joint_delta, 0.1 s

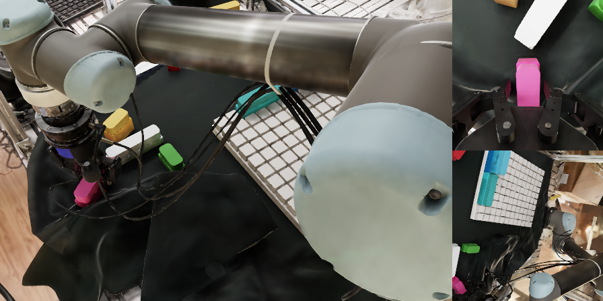R joints 17 -59 77 -108 -91 76, 626 302 34, 0 0 -100, -85 -53 0, 56. Camera 133 387 716, 45 -40 -80, -65 -76 2

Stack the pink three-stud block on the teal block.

R500500500500500500459
